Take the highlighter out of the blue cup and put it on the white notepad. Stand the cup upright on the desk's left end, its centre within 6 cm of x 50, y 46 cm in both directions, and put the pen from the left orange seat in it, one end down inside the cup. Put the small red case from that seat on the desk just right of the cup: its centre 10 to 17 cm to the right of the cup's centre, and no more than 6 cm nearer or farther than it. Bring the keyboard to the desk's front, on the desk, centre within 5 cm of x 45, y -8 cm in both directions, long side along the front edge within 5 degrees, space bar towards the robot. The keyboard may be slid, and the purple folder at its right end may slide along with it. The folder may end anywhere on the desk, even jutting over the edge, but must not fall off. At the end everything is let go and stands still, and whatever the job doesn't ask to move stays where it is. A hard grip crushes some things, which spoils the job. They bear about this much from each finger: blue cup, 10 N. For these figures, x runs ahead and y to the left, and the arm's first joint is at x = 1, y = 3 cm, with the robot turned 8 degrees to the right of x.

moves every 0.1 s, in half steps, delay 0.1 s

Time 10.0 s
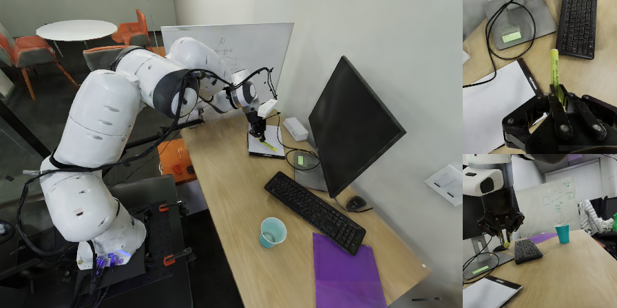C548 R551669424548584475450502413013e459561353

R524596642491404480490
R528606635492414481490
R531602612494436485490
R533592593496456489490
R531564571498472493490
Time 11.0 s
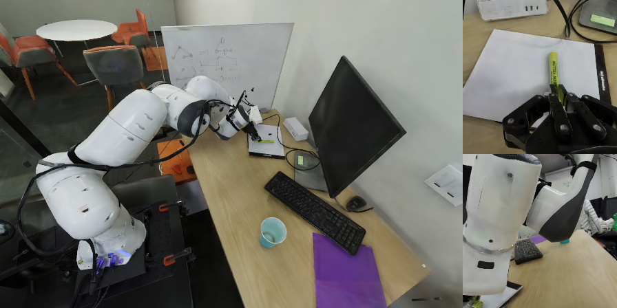C548 R556697454566574506510499400013e464587366

R501510508500496503531
R504502508502496501522
R507490508502496501513
R506484505
R504486501
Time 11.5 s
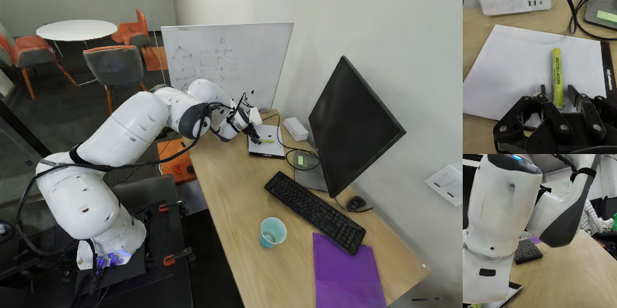C548 R556700455566575508512500401045e465589366

R500492497
R497496495
R497498495
R497498495
R495498496
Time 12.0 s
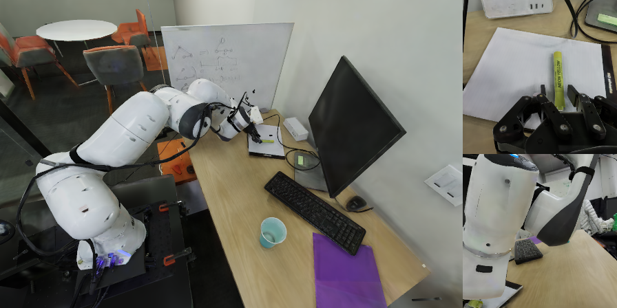C548 R557699456566575508512500401045e465589366

R495498496
R495498496
R495498496
R495498496
R495498496
R495498496
R495500496
R497500497
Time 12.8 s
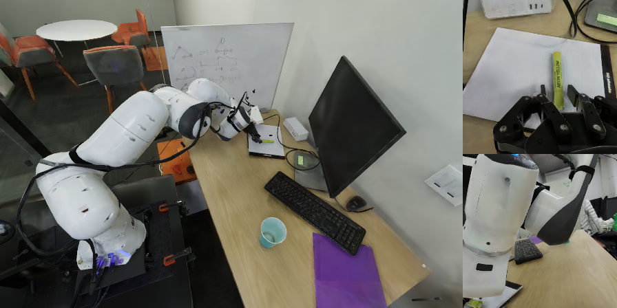C548 R557698455566575508512500401045e465589366

hold
hold
hold
hold
R496472492500502497540
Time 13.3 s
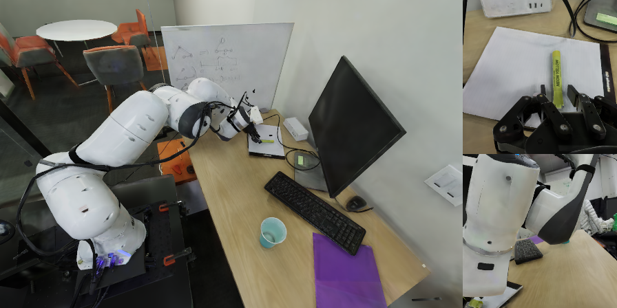C548 R557698455565575508512500401045e465587365

R491446483500504497540
R479414443499510494540
R469394404502518491531
R461400356501526486522
R455412323499532482513
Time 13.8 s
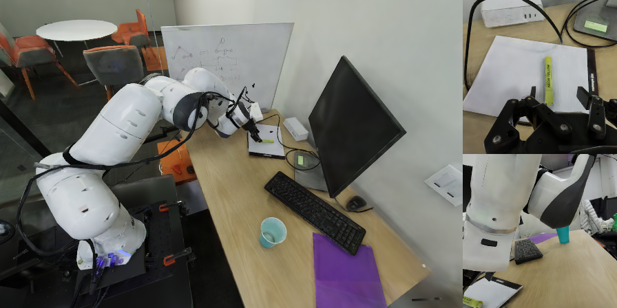C548 R555689450566575506509501400080e462577362

R448434302498536480500
R446450295499538479500
R449462295499540476500
R454468299499540476500
R457472304497538475500
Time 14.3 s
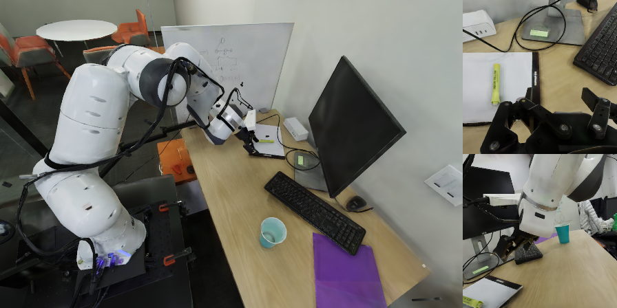C548 R547681415572568491487500401088e453556354

R462474311498538473500
R465474316497536472500
R470472320497536472500
R475470324497534472500
R478468326497534475500
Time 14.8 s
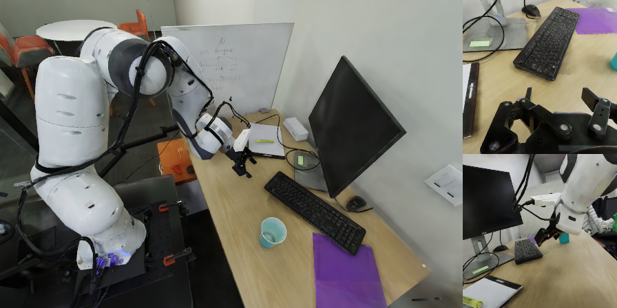C548 R539682378574560469463498407088e446547347

R481466329497532475500
R484464331496532476500
R487462334496532479500
R492462337498530483500
R500460362500524484500
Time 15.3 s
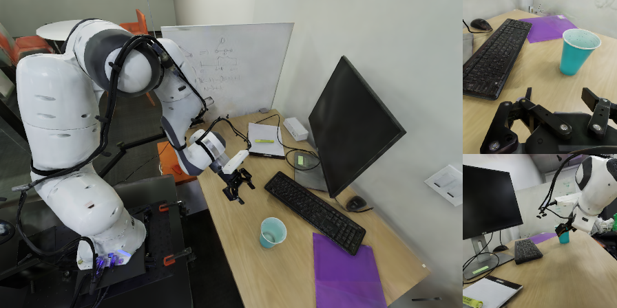C548 R531682343568553450442497418088e444542341

R510458385502520488500
R518460435502512488500
R526462474503504487500
R530466501503498487500
R531470509500496487500
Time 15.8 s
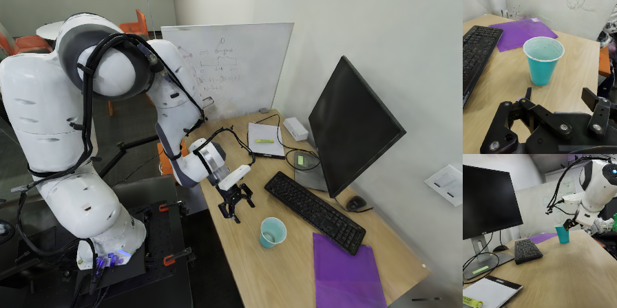C548 R527680324561553441433496426088e444539334

R532472511500496487500
R534474509500496487500
R531476509502498488500
R525482507499500492500
R516490505
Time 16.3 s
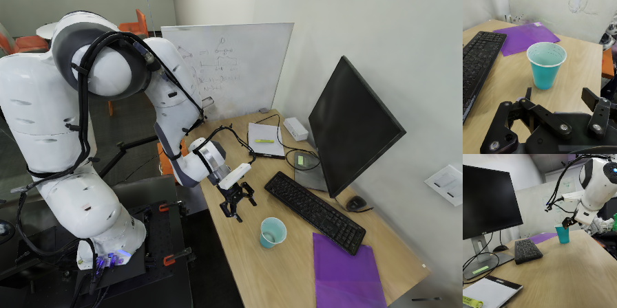C548 R530678324564551443434500425088e443538333

R509496505
R503502503
R500506500
R498506499
R498506499
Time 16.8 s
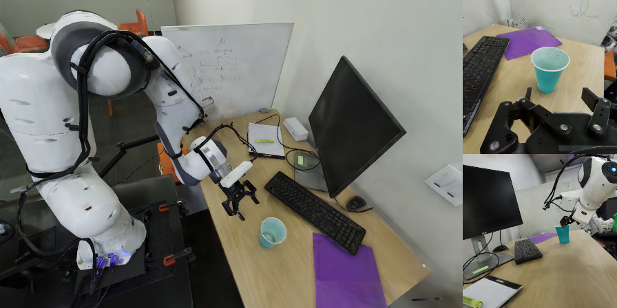C548 R531676325565549443434501425088e443538333

R498506499
R498506499
R498506499
R498504499
hold
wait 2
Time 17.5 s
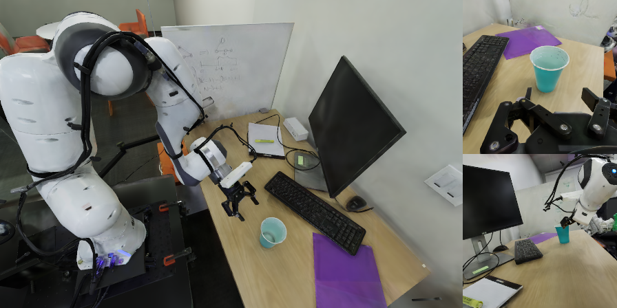C548 R531677325565549442434500425088e444539334

hold
hold
hold
R513516490497500495500
R529534480492500491500
R541550471487498487500
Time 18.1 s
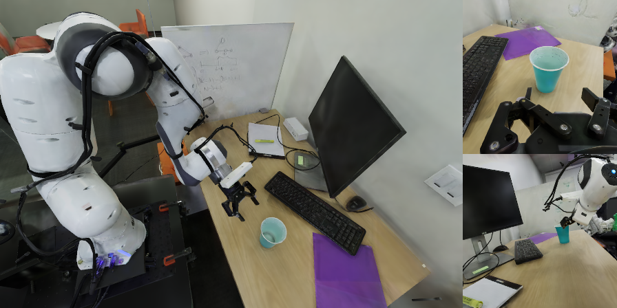C548 R532677324565548441433500426088e445540335

R551560469486496486500
R556564465485496483500
R560562463487496484500
R565554460488496486500
R568546457490496490500
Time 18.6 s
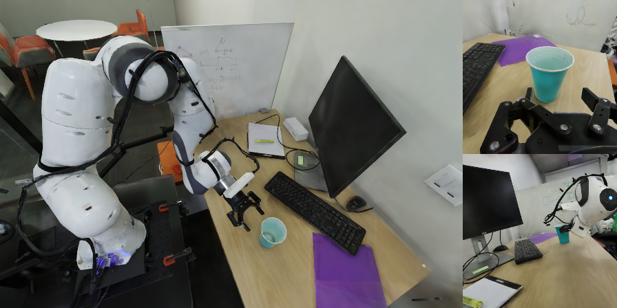C548 R539685317569537437432500426088e453550345

R569536453493496492500
R567528451495496496500
R559522458
R549518465
R532518479
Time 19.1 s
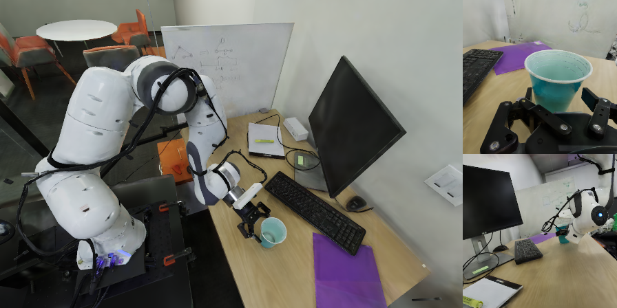C548 R549689309571529435432500426088e461559349

R517518491503496503500
R507518498505496504494
R504518501505496504494
R502516501505496504500
R502514501505496504500
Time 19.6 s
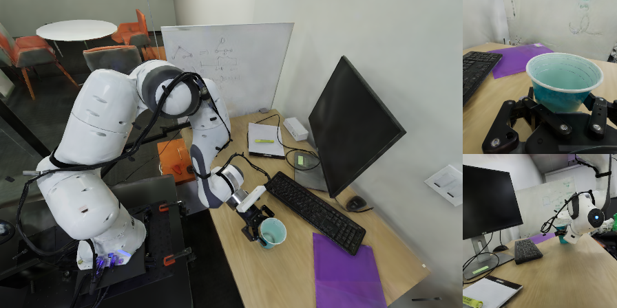C548 R552690307571528435432500426082e463561349

R500514500506496505500
R501512498505498504500
R500506497
hold
hold
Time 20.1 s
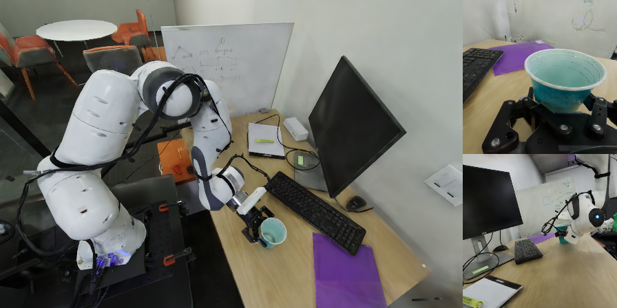C548 R553692307571530437434500425082e464561348

R499498504
R499498504
hold
hold
hold
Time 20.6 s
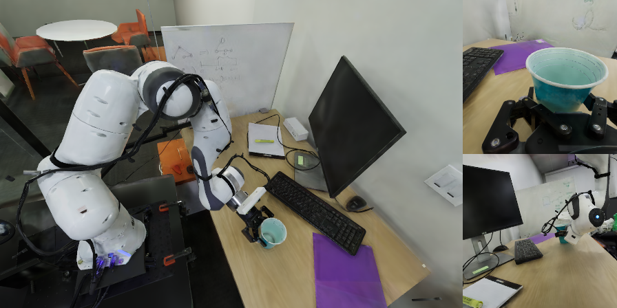C548 R553692307572530437434501425082e463561348

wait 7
R498484499
R497472500
R496454502
R492440501
R481420511497494503500
R473404522495490503500
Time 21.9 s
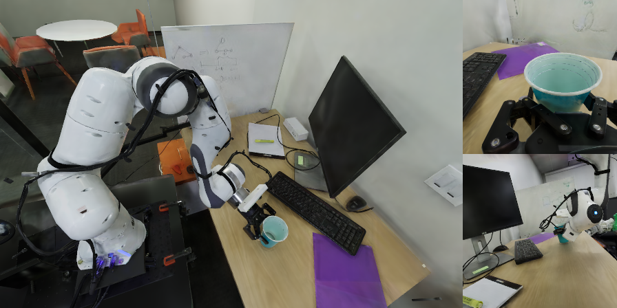C548 R554687308572531438434503425082e461557346

R447416566495478503500
R425432604493468502500
R406454637493458502500
R396468652492452501500
R395478657491450498500
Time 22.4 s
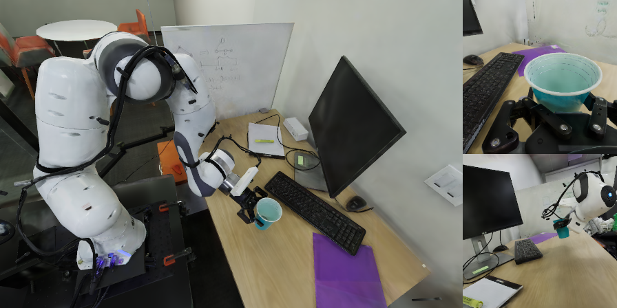C548 R546677325580533450447503415082e450546342

R397482654493450497500
R402484652495452496500
R404486651497452495500
R407488651497452495500
R409490652497452495500
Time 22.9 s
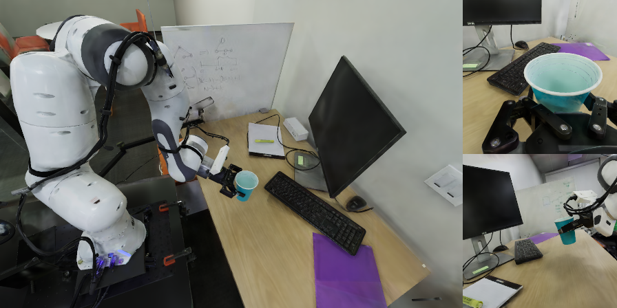C548 R527676357592533478476501403082e439542345

R409492652497452495500
R409494652497452495500
R409496652497450495500
R410498654498450496500
R413500656498452496500
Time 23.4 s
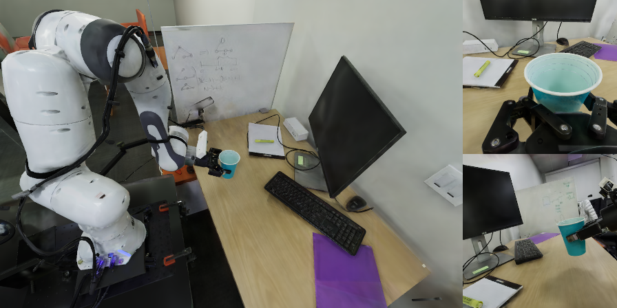C548 R510676388594532508508501400082e431542348

R415504660498452496500
R414510665497452495500
R414518665494452495500
R413530666494452495500
R413538666493452497500
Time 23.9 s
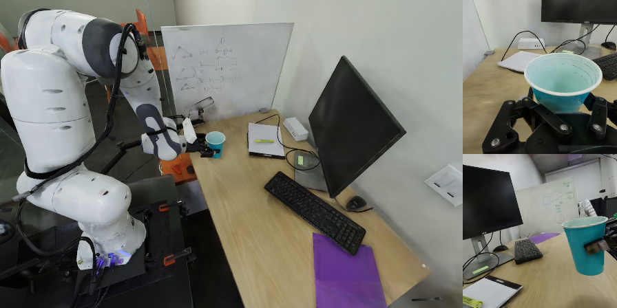C548 R493674418587530538539503408082e426543352

R420550654491456498500
R426560643491460498500
R443574613491468498500
R454588589491474498500
R468594559490484500500
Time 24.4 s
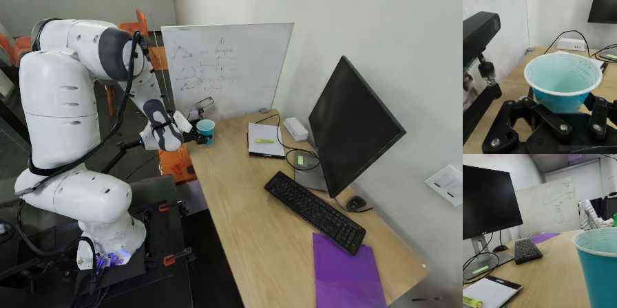C548 R479677444575528560562502421082e425548359

R479594539492490501500
R486584524494494501500
R489574517494494501500
R492556514
R492542509
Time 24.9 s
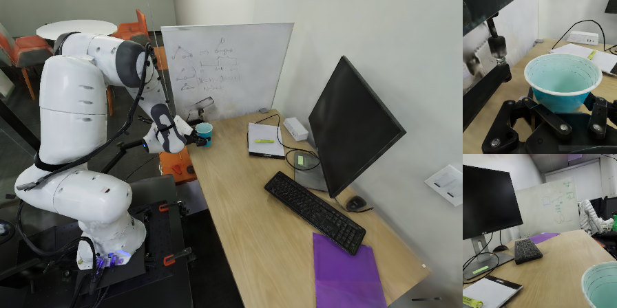C548 R476688450572530563566500425082e426556367

R494532508500498500506
R493526505500498500506
R495526503
R493526502
R494524501
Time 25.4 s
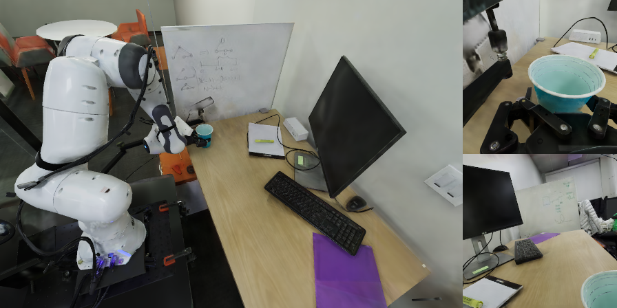C548 R476690451571531563566500425088e426558368

R496516502
R500508503
hold
R503496500
R501494498
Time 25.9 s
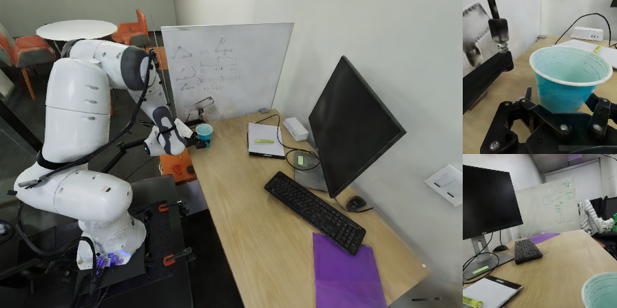C548 R475693451571531564567500426088e425560370

R501494498
R500496497
R500496497
R500496497
R500496497
R500496497
R500496497
R500496497
R500496497
R500496497
R500496497
R500496497
R500498497
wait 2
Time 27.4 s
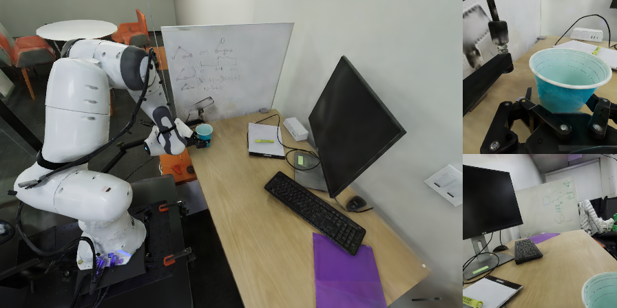C548 R476692451571530564567500426088e425560370

hold
hold
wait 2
R481494485
R464488471
R427482444497500503500
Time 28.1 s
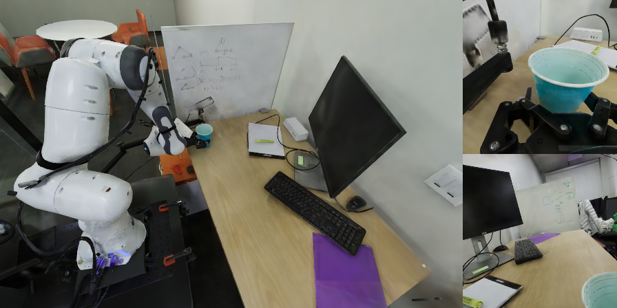C548 R475692450571531564567500426088e425559370

R396476422495500503500
R369494408488502511500
R354510404483502515500
R363544416475500521500
R374576430469498526500
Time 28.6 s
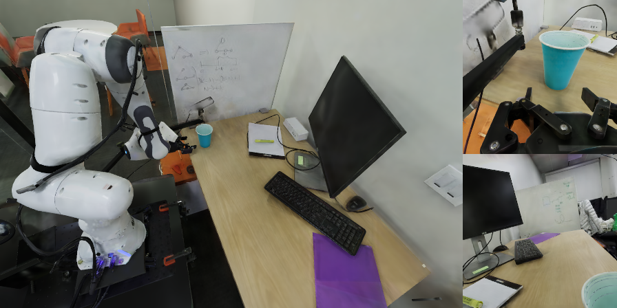C548 R454693437567539563568500427088e419553366

R408604449465496531500
R435620463462494531500
R470652476459488532494
R495680491455482533494
R512702507455476531500
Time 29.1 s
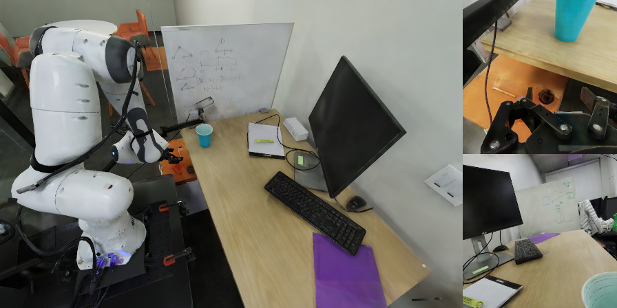C548 R438710426554562557573500431084e418555367

R519712518455472528500
R499694530460468522500
R474674538465462515500
R436646548471450510500
R407624556477440507500
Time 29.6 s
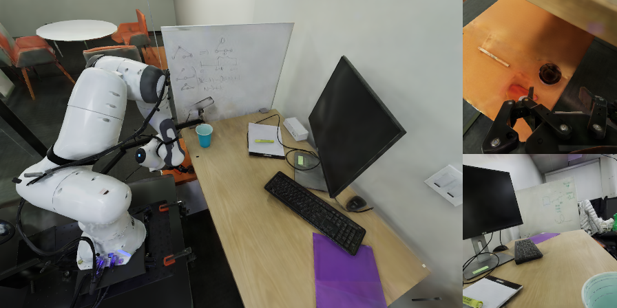C548 R439738427534581548584496446082e430574378

R408604557481440505500
R418590557483442505500
R446568542488460503500e511576519
R470550527490476502500e516558513
R484538513493488502500
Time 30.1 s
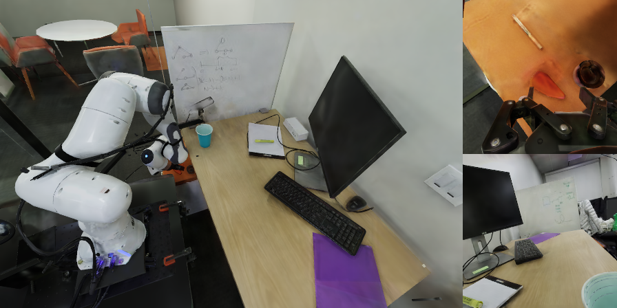C548 R427751435518585549597495475082e429587383

R489530507493492502500
R489526504493494502500
R489524504495496503500
R491520505
R493516502
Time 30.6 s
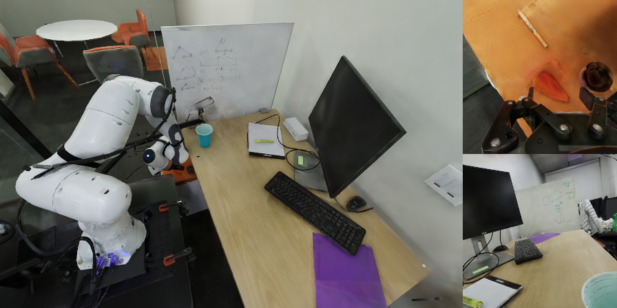C548 R426753436515586548598495479082e430590384

R497510500
R500504500
hold
R500496500
R500494500
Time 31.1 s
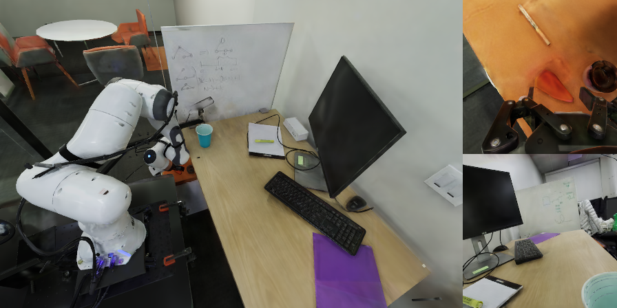C548 R425756437514587548598495479082e431593384

R501496498
R501496498
R501496498
R501496498
R501496498
R501496498
R501496498
R501496498
R501496498
R501496498
R501496498
R501496498
R504496514503500500500
R506496528507500498500
R507500539508500499500
R509506546508500499500e527524498
R506518538e530534498
R506532525502500501500
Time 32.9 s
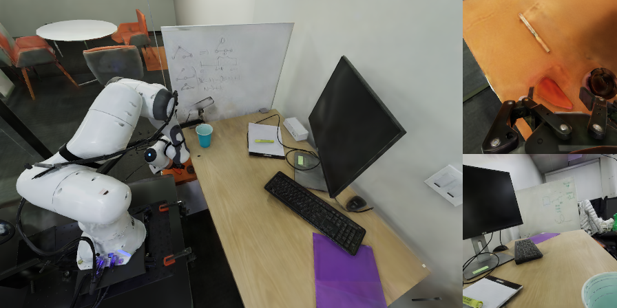C548 R426754440515586549598496479082e432593384

R506544515
R502550510
R497550510
R494546511e528552500
R496538512e527544498
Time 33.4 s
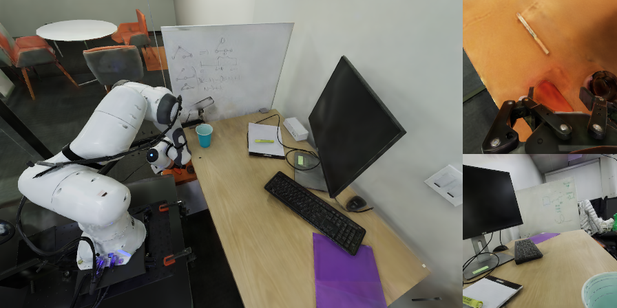C548 R427757442515586549598495479082e435596384

R500532510
R504526511
R501524511
R498522512503502500460
R497522510503502500460
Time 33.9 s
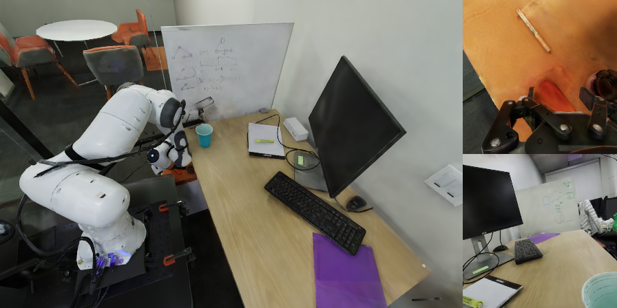C548 R427759442514586549598496479080e437598383

R498520509503502500460
R505518504501500498460
R504512501500500500460
R507506498498500499460
R505506497498500499460
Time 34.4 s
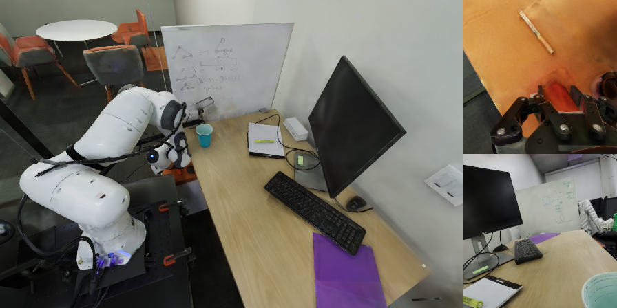C548 R426760443514586550598496479054e437600384

R504506495498500499460
R504506495
R504506495
R504506495
R504506495
R504506495
R504506495
R504506495
R504506495
R504506495
R504506495
R504506495
R504506495
R505490494501502498490
R506476492
R513456477504508495490
R516438461502514494490
R527424432499526492490e501404480
R537414409496534492490e496390476
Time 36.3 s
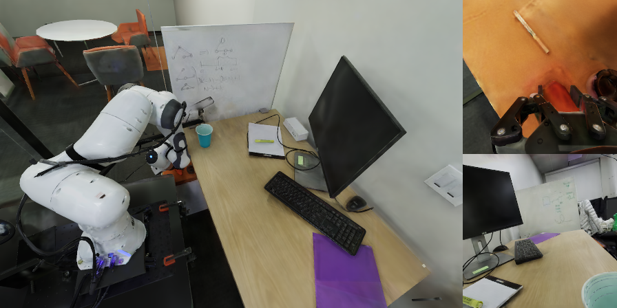C548 R427759441518585549597495474054e438598383

R548408408495532496490
R556406414496528499490
R555390431499522504490
R551376443502520507490
R534342445505520507490
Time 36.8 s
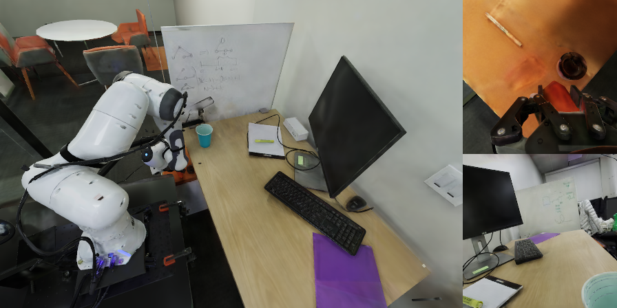C548 R435749430527586543591492459054e440585379

R516310441507518508490
R505286440508518506490
R502272437509516508490
R515286440508514506490
R528306443506512505490
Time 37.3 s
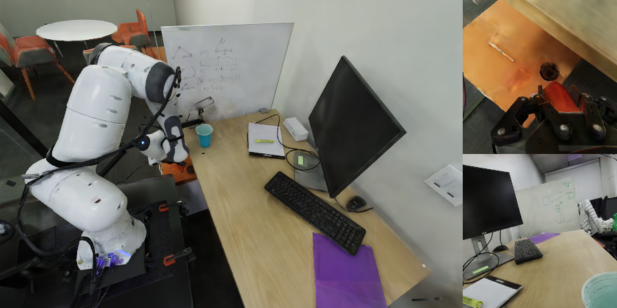C548 R440722425527586543587497451054e440562367

R562338452505512504490
R588366460503512503490
R625394472500510503490
R649416481497506503490
R658446491496504505490
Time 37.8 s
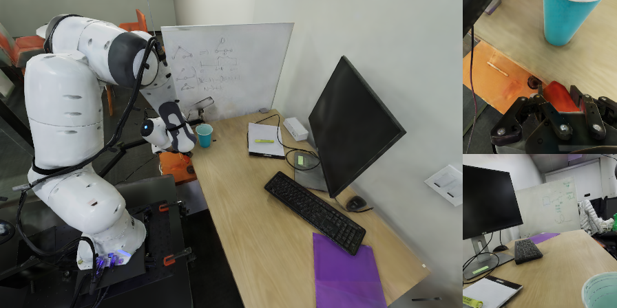C548 R455698421529585543583499445054e437545351

R657472503
R625506508
R593538508496498505490
R553558507495496506490
R525562507495496506490
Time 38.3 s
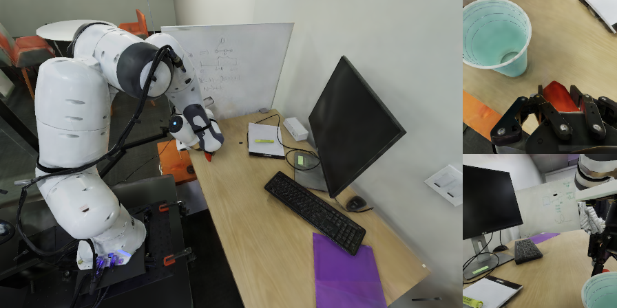C548 R483695421532585542581498442054e447548348

R507550508497494507490e548540510
R501538506498496506490e543530501
R502518504
R506504499
R501496498500500500520
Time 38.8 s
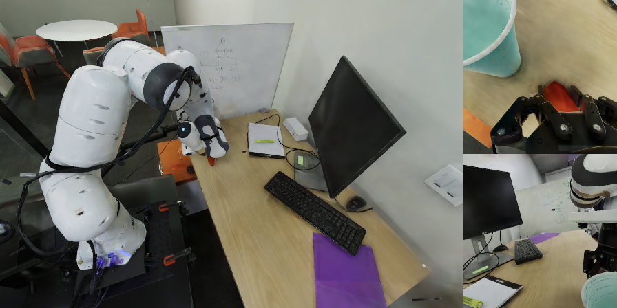C548 R486704422529587540582499443053e455555350

R497496497500500500521
R494496498500500500521
R494496498500500500514
R497496497500500500505
R498496496
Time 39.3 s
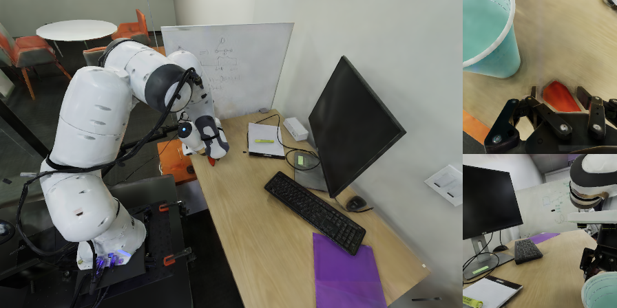C548 R486704423528587540583499444074e456555350

R498496496
R498496496
R498496496
R498496496
R498496496
R498496496
R500496497
R500494497
R501494498
R501494498
R501494498
hold
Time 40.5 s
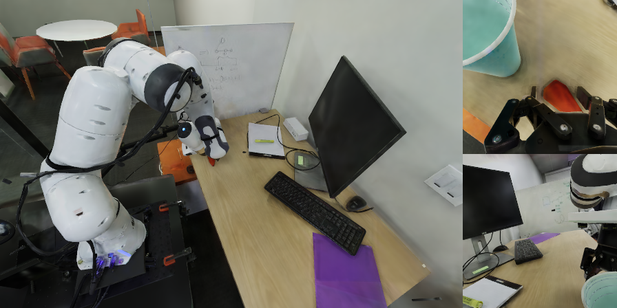C548 R486704422528587540583499444074e455555350

hold
hold
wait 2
R494480498
R487458497500502500500
R459442493498508499500
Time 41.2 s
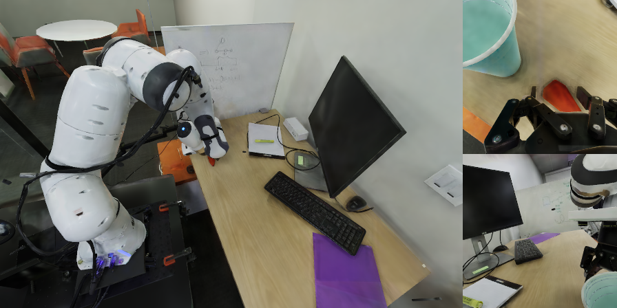C548 R486703422529587540582499443074e454554350

R429432492496512499500
R381448492491520495500
R345468491488524493500
R328502488489528488500
R330528482490530487500
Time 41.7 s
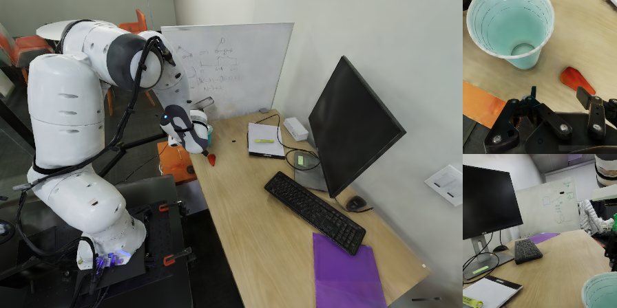C548 R468696423533588533574497433074e438546351

R364554478494524485508
R396568486501520486508
R436590497513516484505
R458614510521512486500
R480650528532502482500
